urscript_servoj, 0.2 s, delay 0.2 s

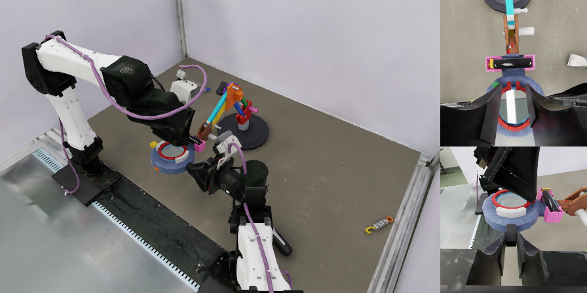R joints 36 38 7 33 -51 10, 106 -59 190, 4 100 2, 99 -4 -15, 16. L joints -79 91 89 -76 -42 -72, 147 20 224, 68 -4 -73, -5 -100 1, 38. Camera -230 -399 776, 54 42 -73, 60 -80 -1
servoj([0.6310, 0.6623, 0.1286, 0.5846, -0.8876, 0.1714]) # right
rq_move(208) # right
servoj([-1.3835, 1.5900, 1.5502, -1.3206, -0.7386, -1.2518]) # left
rq_move(143) # left

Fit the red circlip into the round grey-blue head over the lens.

rq_move(255) # right
servoj([-1.3424, 1.5951, 1.5589, -1.3176, -0.6881, -1.2314]) # left
